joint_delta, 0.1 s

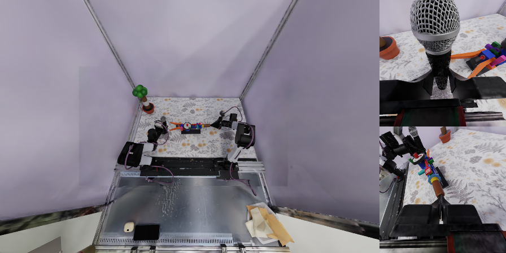R joints -10 105 52 -6 -80 -35, 348 -202 97, 26 95 -14, 88 -30 -38, 0. L joints -9 78 10 59 10 1, 337 224 99, 93 -32 -15, -33 -95 1, 37. Camera -175 -4 972, 50 0 -87, 1 -100 0

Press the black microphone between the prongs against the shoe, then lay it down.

L424527485629355488489
